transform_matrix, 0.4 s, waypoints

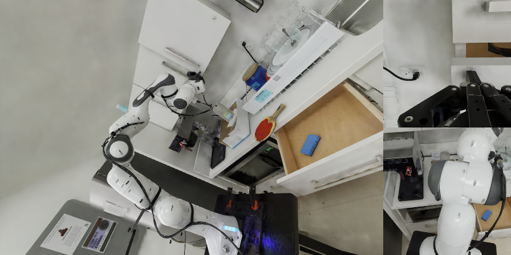R 790 -68 495, 98 18 -10, 10 -1 99, 0. Camera -15 -772 544, 50 85 -15, 30 -34 -89
matrix: -0.178 0.101 0.979 0.790 0.984 -0.010 0.180 -0.068 0.028 0.995 -0.098 0.495; gripper: 0.000

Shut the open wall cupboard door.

matrix: -0.181 0.101 0.978 0.831 0.984 0.020 0.179 -0.056 -0.002 0.995 -0.103 0.492
